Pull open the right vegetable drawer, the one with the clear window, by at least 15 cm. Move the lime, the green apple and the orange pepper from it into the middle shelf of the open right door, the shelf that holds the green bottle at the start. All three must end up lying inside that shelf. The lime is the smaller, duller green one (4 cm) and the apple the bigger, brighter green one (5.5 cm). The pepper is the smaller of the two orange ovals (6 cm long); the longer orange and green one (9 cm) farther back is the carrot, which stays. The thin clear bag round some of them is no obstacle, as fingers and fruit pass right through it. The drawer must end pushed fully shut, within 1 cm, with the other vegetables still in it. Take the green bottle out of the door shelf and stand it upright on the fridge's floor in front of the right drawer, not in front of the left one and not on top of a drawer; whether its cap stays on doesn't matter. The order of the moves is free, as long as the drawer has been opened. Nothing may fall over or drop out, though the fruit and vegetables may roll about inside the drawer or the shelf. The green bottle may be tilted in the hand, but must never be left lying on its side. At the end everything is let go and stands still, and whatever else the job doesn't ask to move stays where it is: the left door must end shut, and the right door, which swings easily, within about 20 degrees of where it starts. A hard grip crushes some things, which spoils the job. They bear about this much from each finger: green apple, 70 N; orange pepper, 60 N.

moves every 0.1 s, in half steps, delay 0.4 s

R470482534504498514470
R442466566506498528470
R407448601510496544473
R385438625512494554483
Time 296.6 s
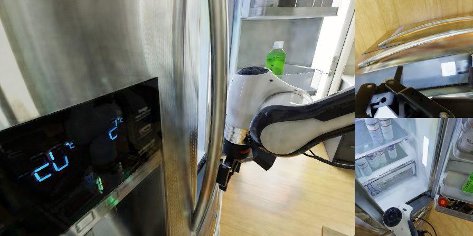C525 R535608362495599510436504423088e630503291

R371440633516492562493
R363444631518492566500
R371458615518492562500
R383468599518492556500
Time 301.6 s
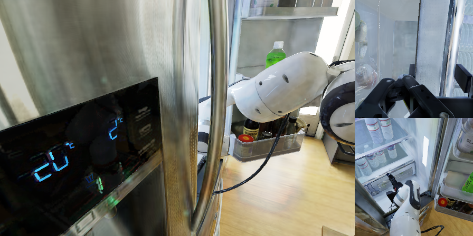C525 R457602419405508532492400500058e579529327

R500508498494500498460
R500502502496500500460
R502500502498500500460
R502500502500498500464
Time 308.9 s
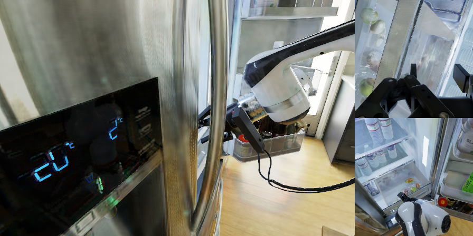C525 R510582391422560516438421497054e626503297

R416556547484466446500
R410572551482462442500
R412596549478460440500
R416612549476460440500
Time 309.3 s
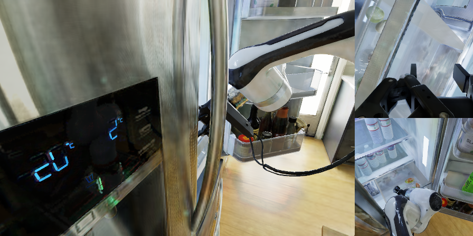C525 R502582393434575506425435491054e617505304

R432626540474464444500
R446630534472466446500
R468624520474470450500
R486614510476474454500
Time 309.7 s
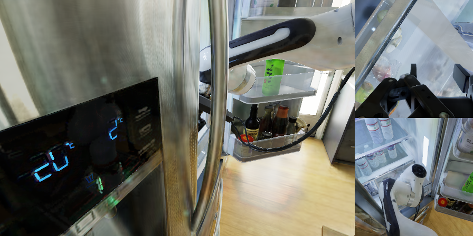C525 R491591396457590488413456480054e600513318

R502600498478478456500
R512590486480482458500
R514560486488488468500
R512536490494492476500
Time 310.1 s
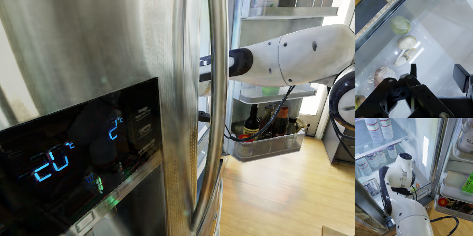C525 R486610397483594470408474472054e583530333

R510514494498496484500
R510500494500496488500
R508498496502496492500
R508500496502496492500
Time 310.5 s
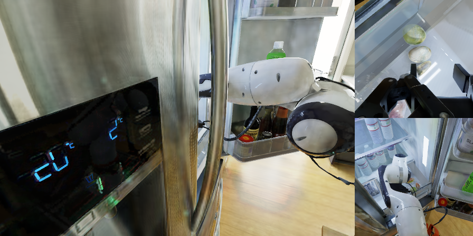C525 R488621395499592461406486468054e575543340

R508504494500496492500
R510506494500496492500
R506506494500496494500
R502508496
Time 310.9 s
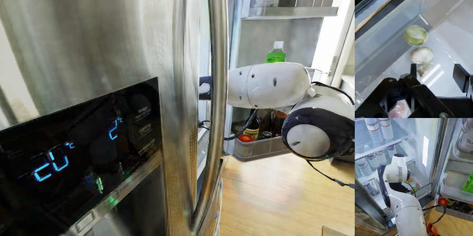C525 R488620395500592461406487468054e574546341

R498506498
hold
hold
R502498504
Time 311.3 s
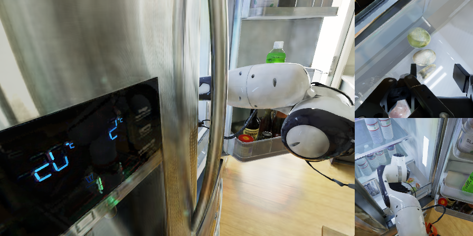C525 R489621394504592461406489466054e573546341

R502498504
R504498502
hold
hold
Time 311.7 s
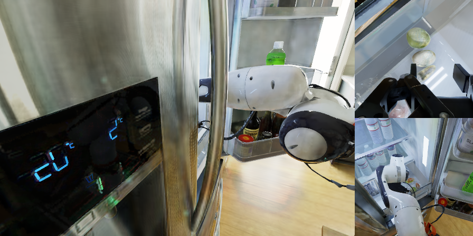C525 R488621394504592461407490466054e573547341

hold
hold
hold
R514524480494500486500
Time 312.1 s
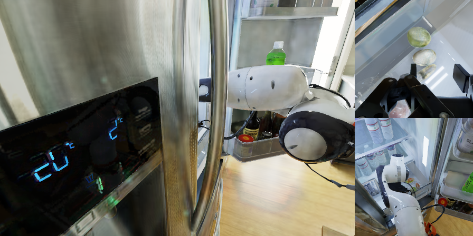C525 R489621395504592461406490466054e572548341

R526550460488500474500
R534564450484502464500
R532570448486502462500
R524562456488502470500
R518552464492502478500
R514544474494500488500
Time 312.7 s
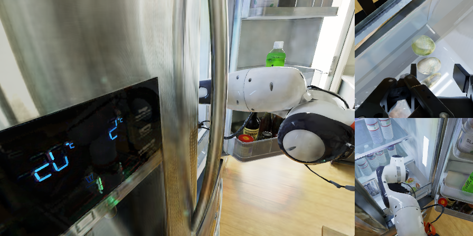C525 R493625389513589456406497467054e571550341

R512542478496500496500
R510532484
R506526488
R502514492502500504500
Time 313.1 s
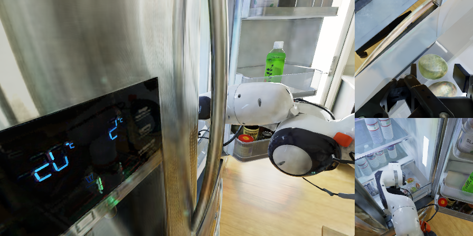C525 R496634382525583450406508467054e568557342

R502506494e508466488
R502500494
R502496494
R502496494502498504460
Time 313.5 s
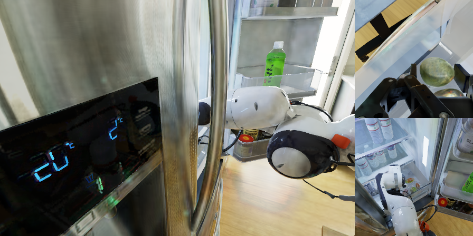C525 R498639381526582449406509467054e568557342

R502496494502498504460
R504498494500498504460
R506500494500498502460
R508504496498498500460
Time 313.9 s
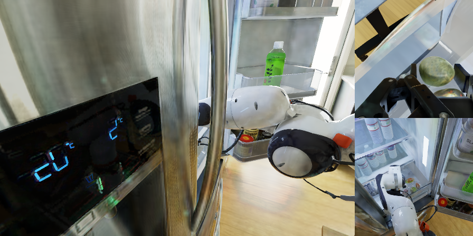C525 R497639381525583449406509468052e568556341

R506504498498500500460
R502504500
R500504502
hold
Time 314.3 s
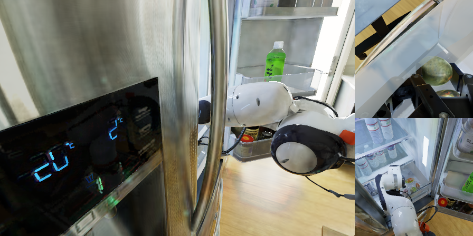C525 R497638380524583450406507467042e568553340

hold
hold
hold
hold
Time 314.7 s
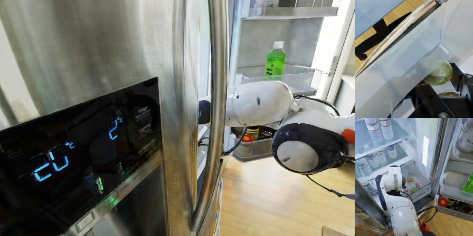C525 R498639380524583450406507467042e569553341

hold
R490472520502500502490
R482446538
R472430552508500510490
R464430562512498516490e502530520
R458446566518498524490
R458458564520496530490
R458454566524496536490
R466440566528498538490
R484406562534500534490
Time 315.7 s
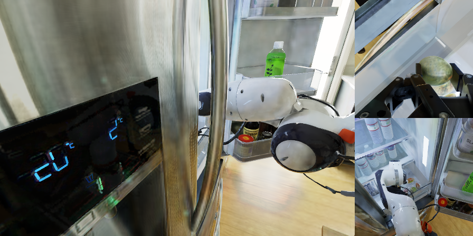C525 R494628388518587454406502467042e570553342

R498378558536504532490
R528356540538508524490
R552350526540510518490
R582358506540514514490
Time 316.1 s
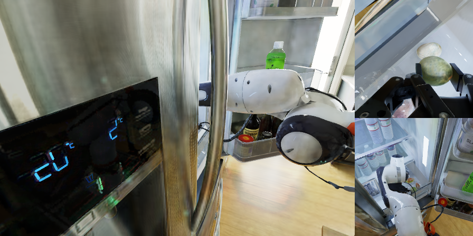C525 R488621400501595468407490466042e574546340

R602366489538516510490
R624380473538520510490
R638390463536524510490
R652396453536526514490
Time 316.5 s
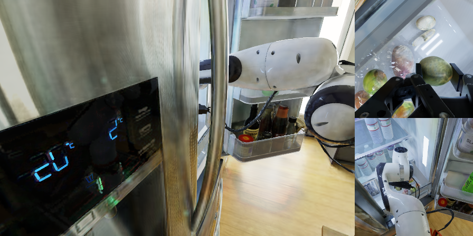C525 R491599410488599488407485467042e584529332

R662398447538526516490
R664402445538526518490
R662406445536526518490
R658408447536524520490
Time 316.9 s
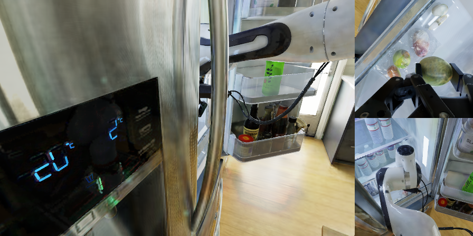C525 R509580411483598509405486474042e602512317

R654410457536524522490
R652410467536522522490
R650408473536522522490
R644408483536522522490
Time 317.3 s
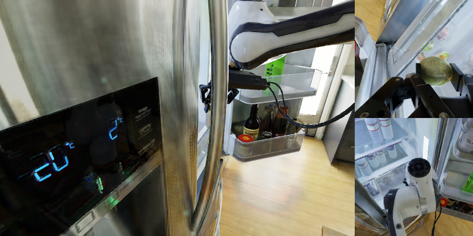C525 R533564408478593529403483483042e626504299

R640408493536522524490
R634408503534520524490
R632410513534520524490
R632408523534520524490
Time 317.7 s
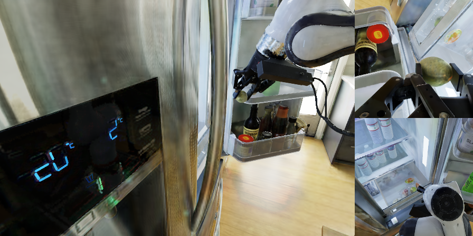C525 R557551405473584546404475489042e646506282

R632406529534518524490
R616414529532514520490
R598424527528510516490
R558448518520506508490
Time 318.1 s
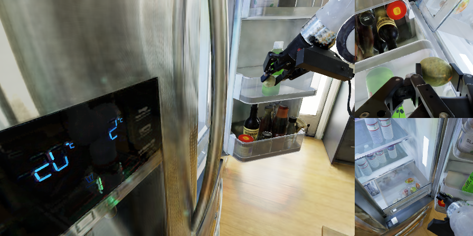C525 R580536408469571563407463495042e658514267

R526468512512502504490
R504480508508500500490
R496484508506500498490
R496484508506500498490
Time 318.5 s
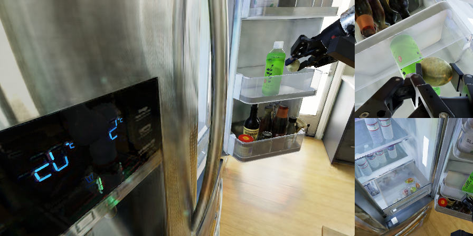C525 R595528411467561572411455496042e662518261

R496484508506500498490
R496486508506500496490
R498490506
R498492504
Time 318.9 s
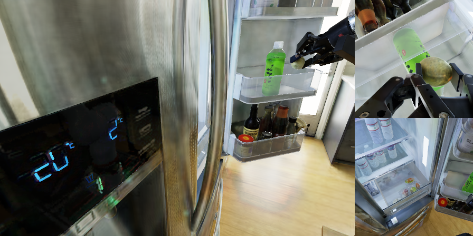C525 R596527411466559573411454496042e663520260

R498496504
R500496504
R502496504
R502496504
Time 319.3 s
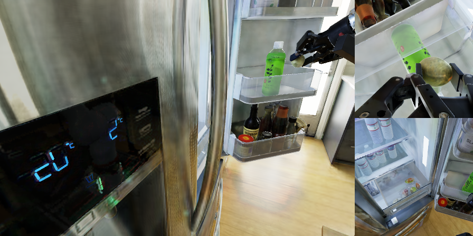C525 R595526411466558574411455494042e663519260

R502498502
hold
hold
hold
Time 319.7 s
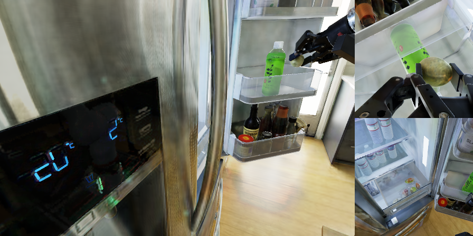C525 R595525412467558575410456495042e663519260

hold
R530504532496502502490
R558506564494502504490
R587512603490502504490
R599516627488502506490
R583522635486500508490
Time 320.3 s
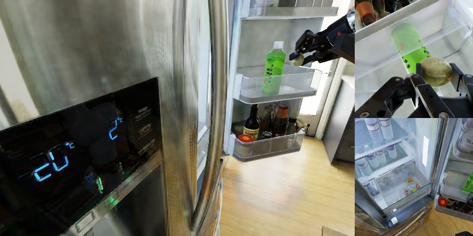C525 R596525412468558575410456495042e662518261

R563524634486500506490
R537532632488500506490
R521538630488500504490
R501552628488500502490
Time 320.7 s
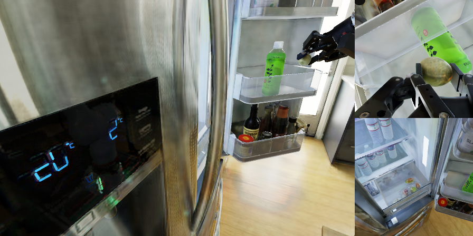C525 R612528427469561573411455500042e662515269

R489564626488502502490
R473572612488504500490
R461576596490504498490
R458570578492504498490
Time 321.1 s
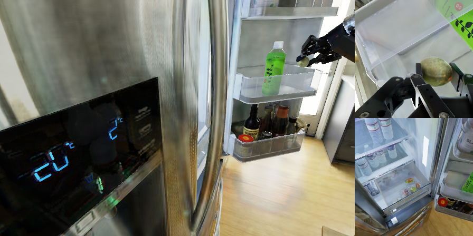C525 R619534444469565570412453504042e658510284

R460566564
R470554552
R480546544
R488530530
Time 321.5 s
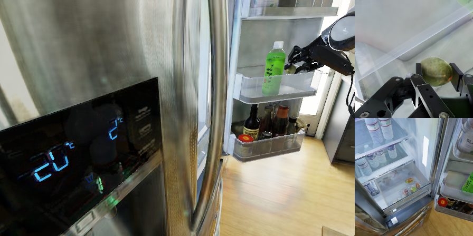C525 R615545458471569566411454508042e650506298

R494516518
R496506510
R496502504
R496502502
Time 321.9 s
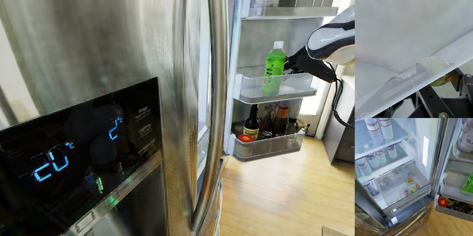C525 R611553464472570566411456509042e643505305

R496502500
R496502500500498504518
R496502498500498502518
R496500498500498502518
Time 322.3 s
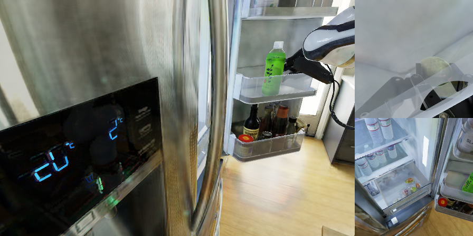C525 R611553466472570566411455509042e641505307

R498500496500498500512
hold
hold
hold
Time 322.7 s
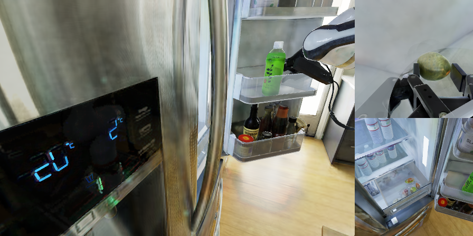C525 R611554466471570566411455509057e642505307

hold
hold
hold
R498504498
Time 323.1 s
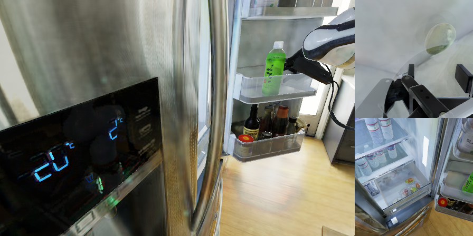C525 R611554466471569566411455509060e642505307

R498504498
R498504498
R500504498
R500504498
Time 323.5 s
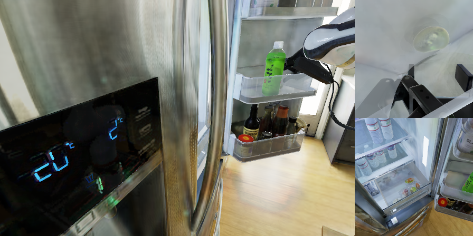C525 R611553466471569566411454508060e642505307

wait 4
R510470478
R520442456500500502500
R528420438502502504500
R536408428502506508500
R536412422504506512500
